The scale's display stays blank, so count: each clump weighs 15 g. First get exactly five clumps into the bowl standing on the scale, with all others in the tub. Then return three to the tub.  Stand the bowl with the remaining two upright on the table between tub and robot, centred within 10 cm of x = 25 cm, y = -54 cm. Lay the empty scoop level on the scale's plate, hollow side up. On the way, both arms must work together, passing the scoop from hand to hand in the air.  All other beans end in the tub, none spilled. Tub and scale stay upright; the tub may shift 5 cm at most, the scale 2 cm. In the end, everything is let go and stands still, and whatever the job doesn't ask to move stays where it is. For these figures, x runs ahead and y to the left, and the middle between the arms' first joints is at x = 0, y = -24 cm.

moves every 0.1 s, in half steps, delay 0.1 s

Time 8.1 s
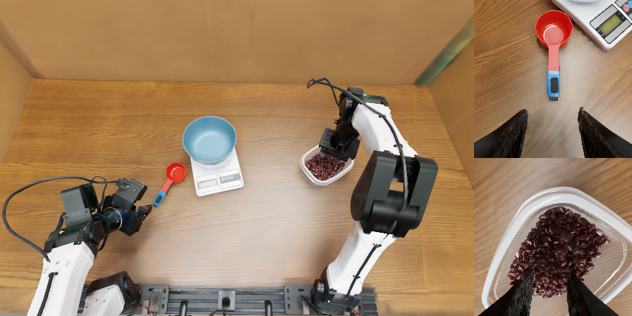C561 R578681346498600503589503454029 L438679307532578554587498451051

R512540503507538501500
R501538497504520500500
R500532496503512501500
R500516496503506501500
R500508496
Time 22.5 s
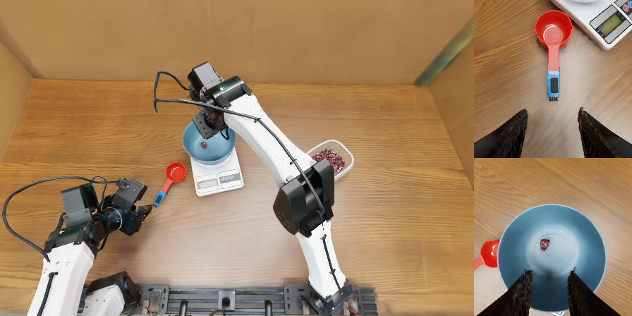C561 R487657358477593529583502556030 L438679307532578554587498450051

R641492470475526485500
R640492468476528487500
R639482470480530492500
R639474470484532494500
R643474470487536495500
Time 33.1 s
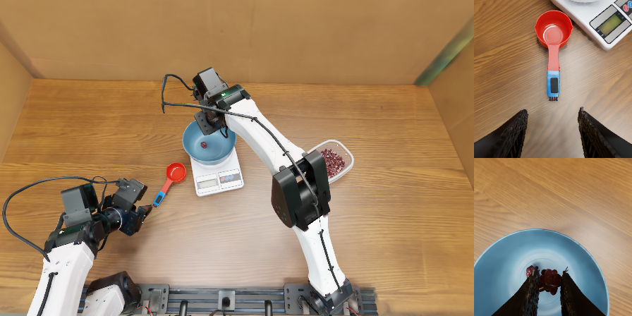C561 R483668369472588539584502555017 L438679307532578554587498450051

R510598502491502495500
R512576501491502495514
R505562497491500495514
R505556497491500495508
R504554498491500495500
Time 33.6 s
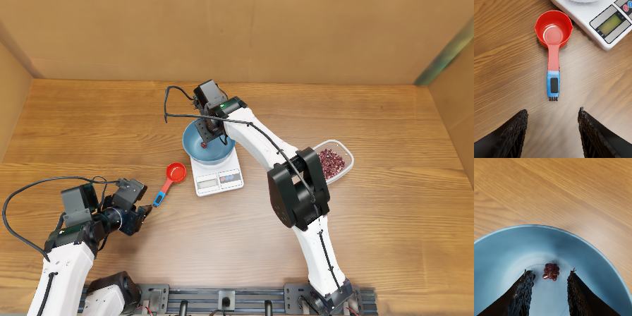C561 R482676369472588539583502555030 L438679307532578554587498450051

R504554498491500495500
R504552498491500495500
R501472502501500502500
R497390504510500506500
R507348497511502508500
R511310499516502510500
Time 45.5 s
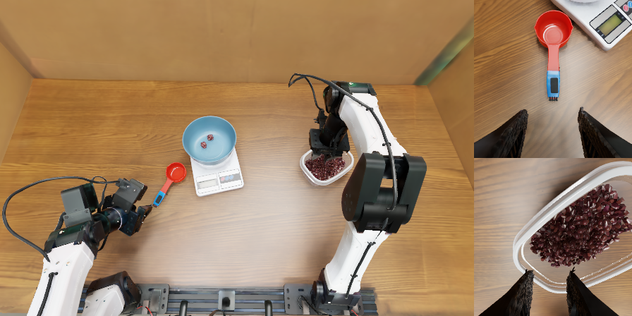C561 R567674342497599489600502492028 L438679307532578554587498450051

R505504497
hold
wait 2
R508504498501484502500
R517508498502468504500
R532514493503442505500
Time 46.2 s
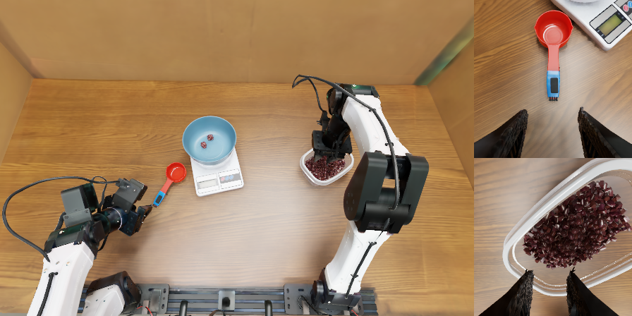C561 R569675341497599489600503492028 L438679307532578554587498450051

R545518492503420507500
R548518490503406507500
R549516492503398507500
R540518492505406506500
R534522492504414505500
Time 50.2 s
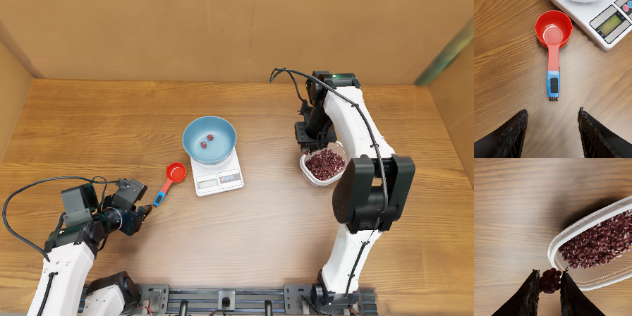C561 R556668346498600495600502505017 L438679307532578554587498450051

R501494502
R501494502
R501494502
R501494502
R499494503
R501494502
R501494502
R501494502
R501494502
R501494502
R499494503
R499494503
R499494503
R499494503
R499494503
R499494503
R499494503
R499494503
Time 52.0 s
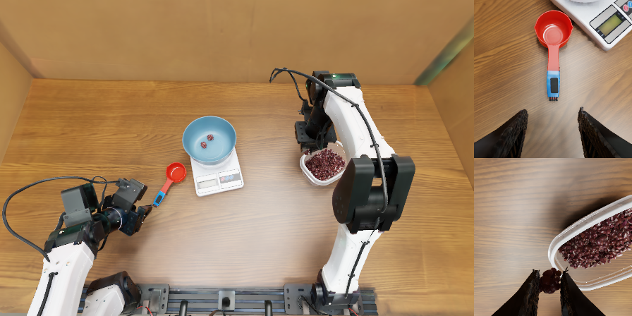C561 R556668346498600495600502503017 L438679307532578554587498450051

R499494503
R469480513505492502500
R440466523510484502500
R400464533512474503500
R374480530510466502500
R356496534512462503500
R349504537514462502500
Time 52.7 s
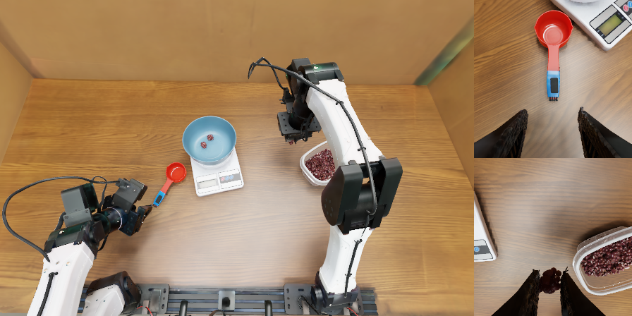C561 R540660351497600505598502518017 L438679307532578554587498450051

R345500537518464505500
R341496539521466507500
R344494536525468510500
R343496534527470514500
R351512528524472513500
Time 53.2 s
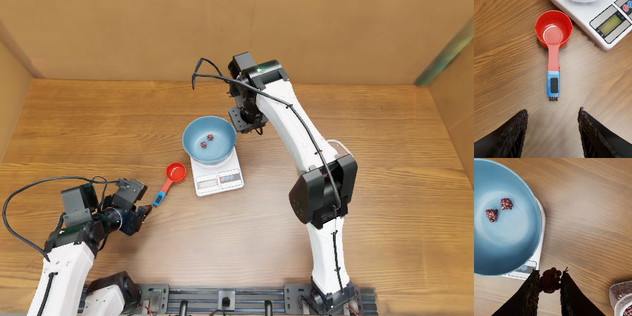C561 R507657359488597520590503543017 L438679307532578554587498450051

R357530525521474512500
R393586503506480504500
R426634485494484496500
R463648474487490491500
R479640475487492491500
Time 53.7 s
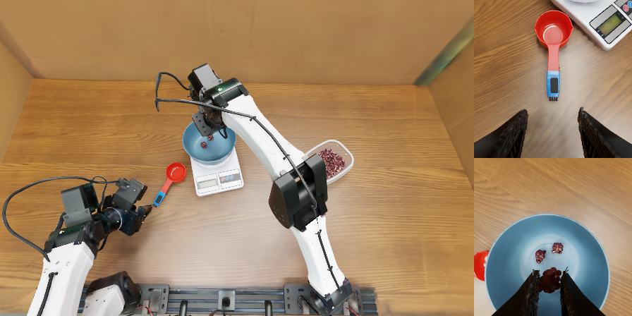C561 R482665363476592531583503556017 L438679307532578554587498450051

R500606487490498494500
R516578497493502495500
R516556497493502495514
R511540495493500495514
R510532497494500496508
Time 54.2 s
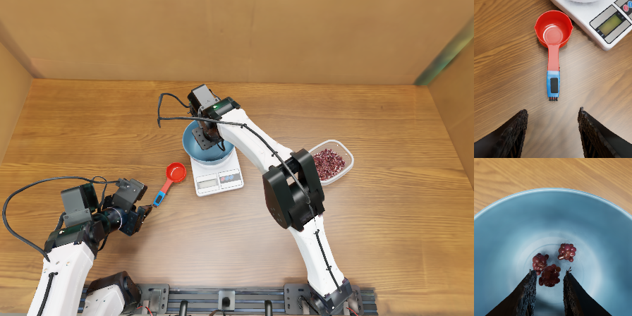C561 R481679362477593529582503557026 L438679307532578554587498450051

R510532497494500496500
R510532497494500496500
R510532497494500496500
R504454503504500503500
R499374507516500510500
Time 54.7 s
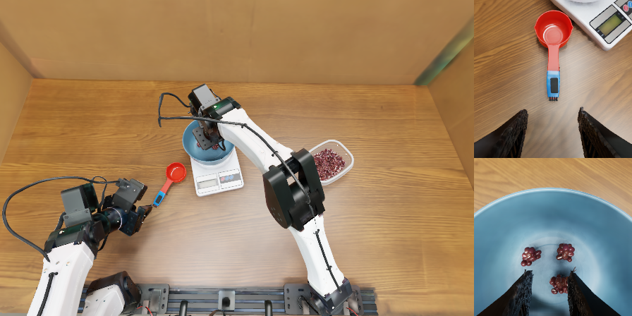C561 R482679362477593528582503557030 L438679307532578554587498450051

R505330506520502513500
R510298506525502515500
R557332494512510507500
R601382484499516498500
R642458471479524488500
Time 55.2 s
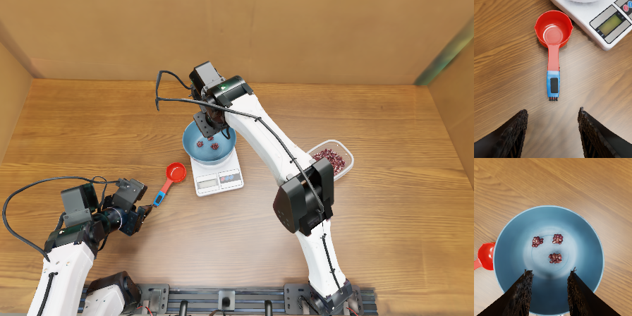C561 R488656359477592530584502555030 L438679307532578554587498450051

R654506465469528482500
R654514461468530484500
R653510457469530486500
R652496460476534492500
R653490459481536494500
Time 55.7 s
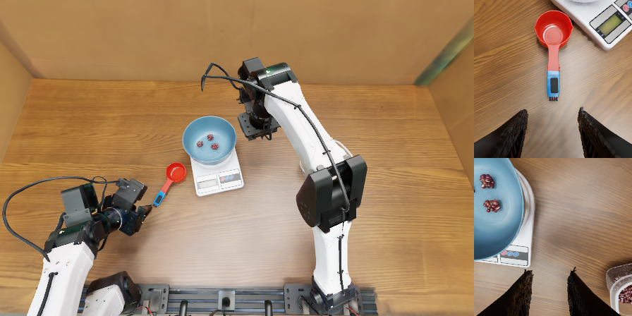C561 R521660353494599509594502535030 L438679307532578554587498450051

R653490457485538496500
R651494458485538496500
R638508464488538499500
R626520470491536500500
R599554470485528501500
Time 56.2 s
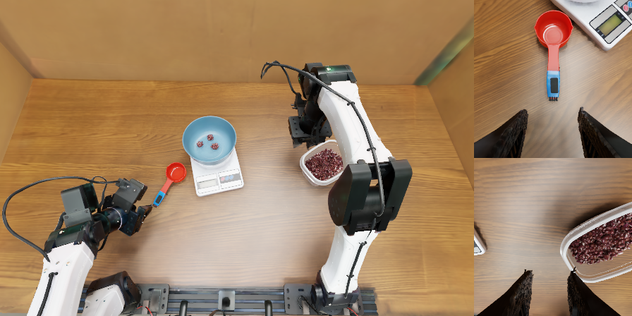C561 R554662346498600497600502506030 L438679307532578554587498450051

R577580471480522501500
R550568474482514500500
R533554477485510501500
R515534486489504501500
R506522490494502501500
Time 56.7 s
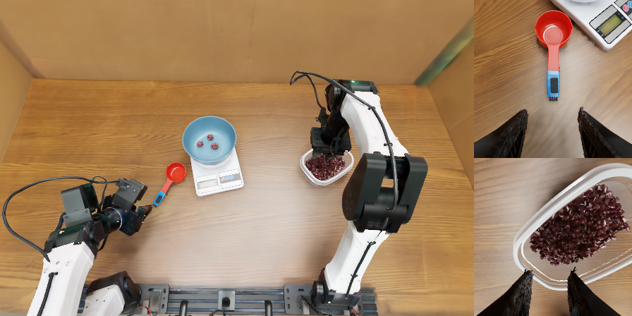C561 R568672342497599490600502491030 L438679307532578554587498450051

R501518493
R500516491
R501514493
R501514493
R501514493
R501514493
R501514493
R501514493
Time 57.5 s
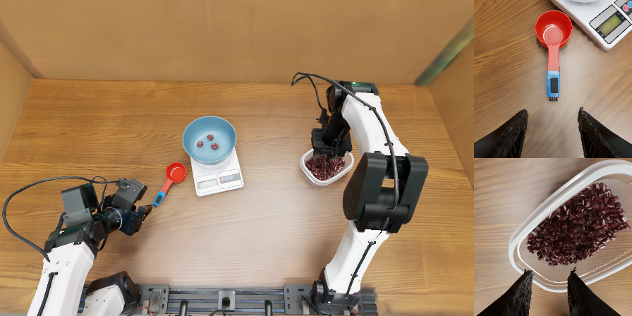C561 R568673342497599489600502491030 L438679307532578554587498450051

R502510495
R501506497
hold
hold
R516508506503498501500
R533514513507496501500
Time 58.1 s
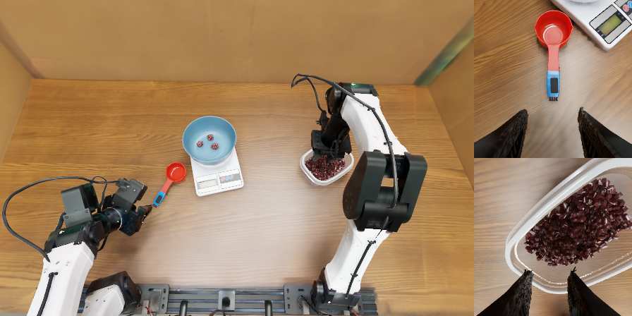C561 R568675341496599488599502490030 L438679307532578554587498450051

R561524520513490500500
R578530524517484498500
R576534519516480497500
R565534515513478496500
R534540506508480498500
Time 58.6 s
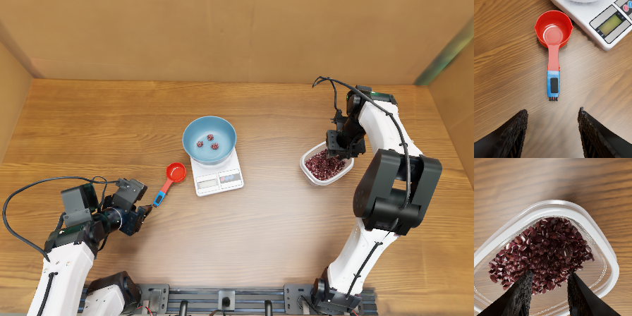C561 R582680347498600501600502493030 L438679307532578554587498450051

R513542500504484498500
R500540496502488499500
R497534495502492499500
R497520495
R498506496
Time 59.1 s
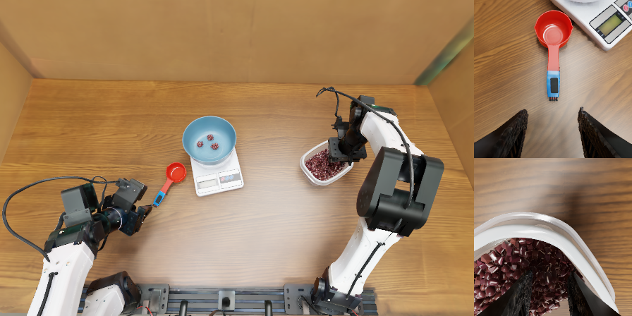C561 R585688348499600506600501499030 L438679307532578554587498450051

R499500498499496498495
R499500498499498498495
R499500498500498500494
R497500499500498500494
R497500499500498500494
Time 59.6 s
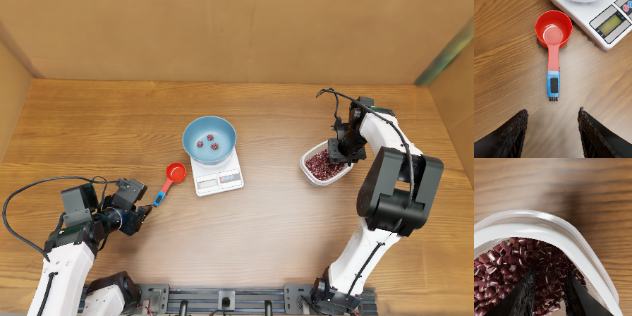C561 R585689347499600505600501500023 L438679307532578554587498450051

R500500500500498500494
R500500500500498500494
R500498500500498500494
R500498500499498498495
R500498500499498498495
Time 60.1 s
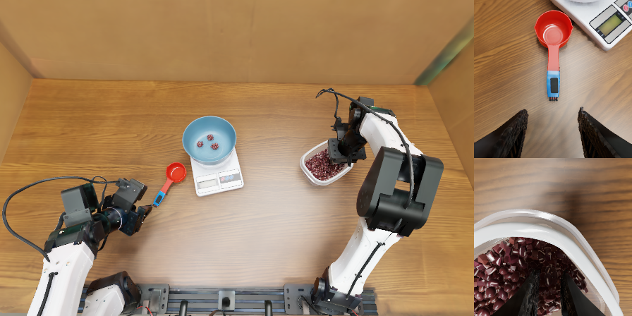C561 R585689347499600505600501500017 L438679307532578554587498450051

R486468507497494499507
R471436514498488501500
R468402517498494501500
R466386521500500500500
R443392516500504500500
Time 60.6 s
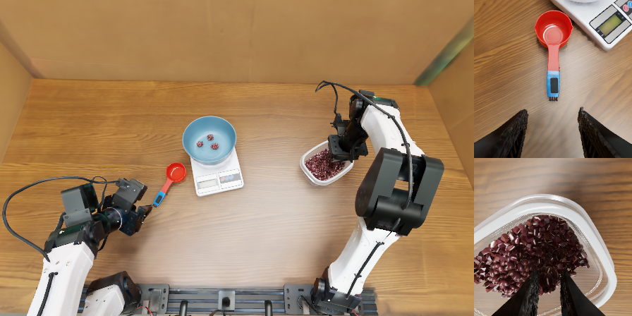C561 R582680345497600498600503501017 L438679307532578554587498450051

R424404517502504499500
R400434518504500498500
R390454520505496497500
R401468515506496499500
R414470515506498499500
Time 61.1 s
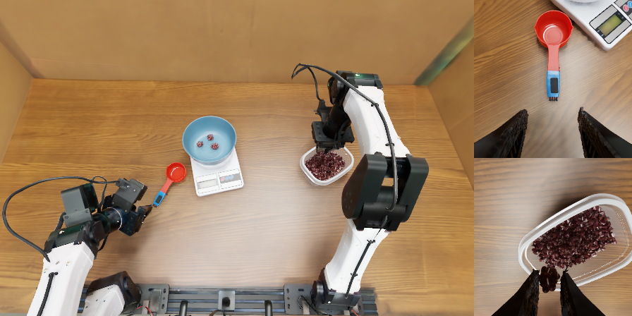C561 R565668346497600495600503504017 L438679307532578554587498450051

R439472516509500500500
R454474520511500499500
R483492506504504500500
R501506493497506499500
R505506493
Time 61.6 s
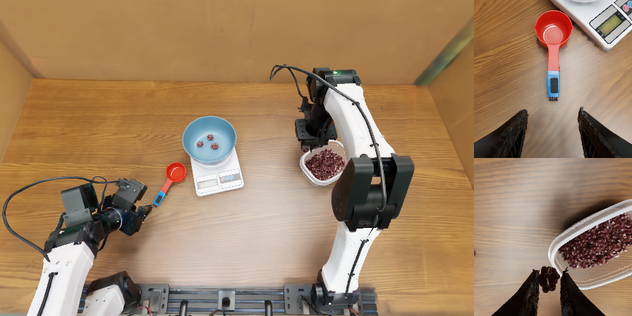C561 R556666347498600496600502505017 L438679307532578554587498450051

R502504495
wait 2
R472484507504494500500
R442470517507484501500
R404466522510474502500
R373466526512466501500
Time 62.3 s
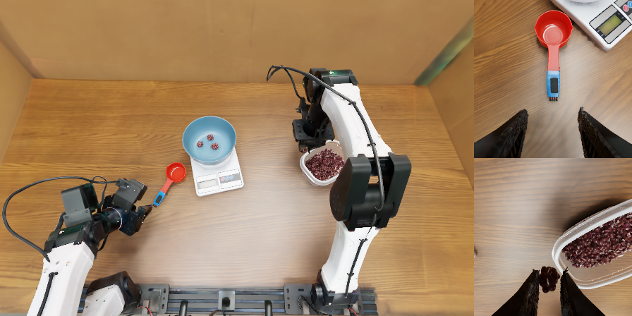C561 R552666347498600495600502507017 L438679307532578554587498450051

R353472522512462503500
R347474523515460504500
R341474526521462507500
R339470529527464509500
R338468527530466512500
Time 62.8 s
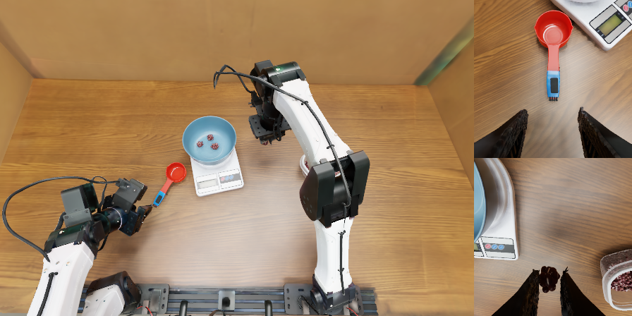C561 R522662352496600503594502534017 L438679307532578554587498450051

R337468526532466516500
R346484517528470516500
R351498514525472515500
R387550497512478507500
R418592482500482500500
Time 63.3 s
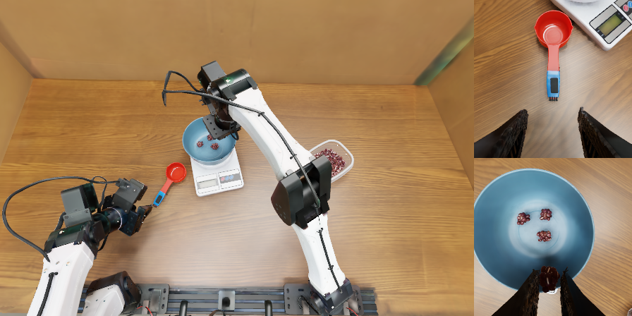C561 R490662357484597521584502554017 L438679307532578554587498450051

R455604471493488495500
R473596476494492496500
R493566490496498497500
R507542501
R506518504500502500514
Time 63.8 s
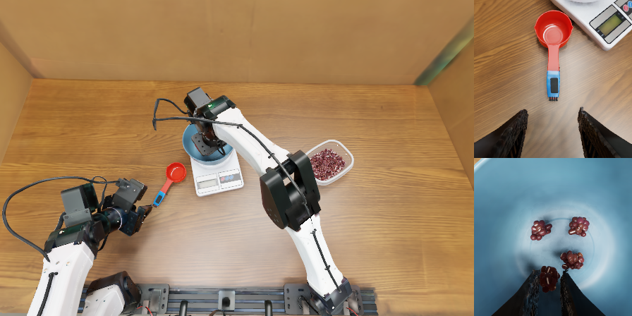C561 R483680355484597518581503559017 L438679307532578554587498450051

R501508502500500500514
R502504499500500500508
hold
hold
hold
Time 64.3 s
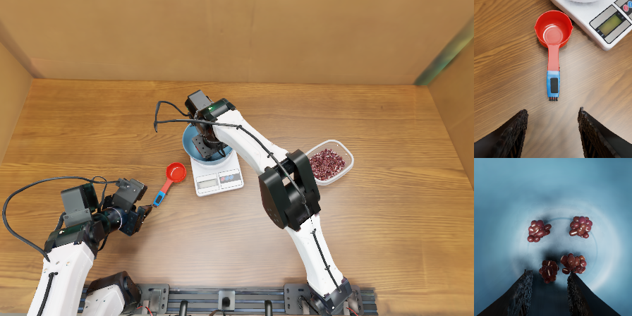C561 R483682355484597518581503559030 L438679307532578554587498450051

R495422507511500508500
R491346513521500516500
R499304512527502518500
R504278513531502523500
R560334495513512509500
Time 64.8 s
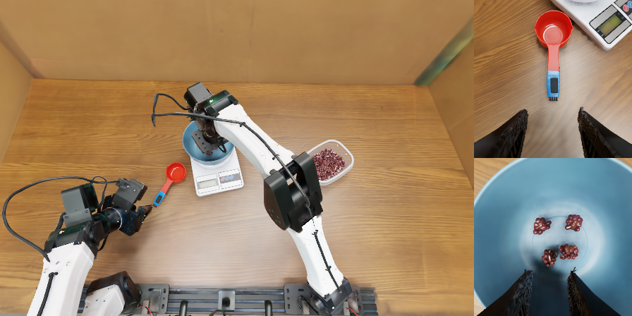C561 R484670354483596520581503559030 L438679307532578554587498450051

R610406480493518495500
R644462477480526487500
R649482481479530488500
R649482477480532490500
R648476475483532493500
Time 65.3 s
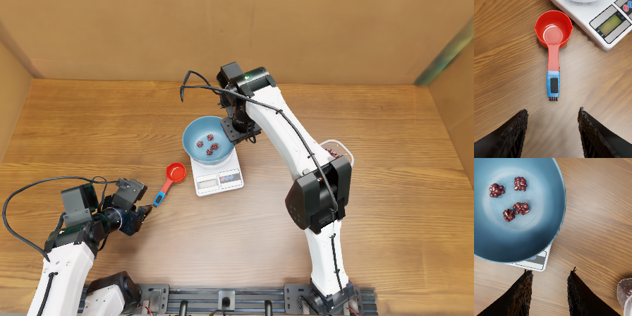C561 R509660351492599510590502544030 L438679307532578554587498450051

R648474475487534495500
R648474475489536496500
R647478478495538498500
R644482481499540498500
R632492478500538500500
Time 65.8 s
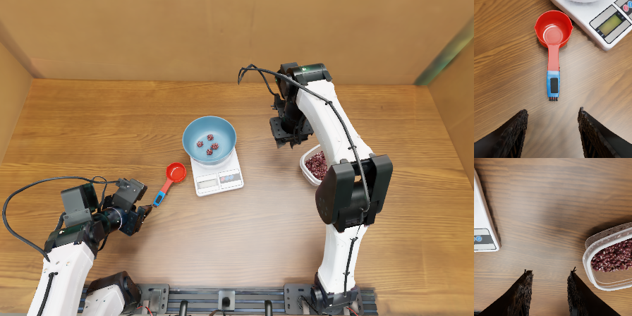C561 R542663347498600496599502517030 L438679307532578554587498450051

R619502480500534500500
R592536475491528500500
R573566476485522501500
R546556480487514502500
R531542485491510500500
